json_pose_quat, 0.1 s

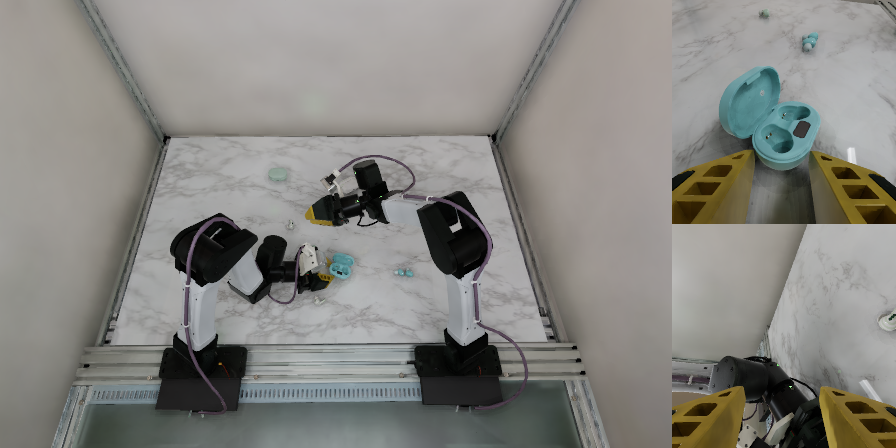R 339 52 129, -16 95 -25, 36 -18 -91, 51. L 237 3 16, 17 -92 -37, -98 -19 4, 37. Camera -167 -6 951, 51 -1 -86, -1 -100 1
{"right": {"position": [0.339, 0.052, 0.129], "rotation": [0.611, -0.765, -0.197, -0.051], "gripper": 0.051}, "left": {"position": [0.237, 0.003, 0.016], "rotation": [0.370, 0.646, -0.516, 0.425], "gripper": 0.037}}

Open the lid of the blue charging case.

{"right": {"gripper": 0.052}, "left": {"position": [0.247, -0.003, 0.017], "rotation": [0.363, 0.644, -0.509, 0.441], "gripper": 0.033}}
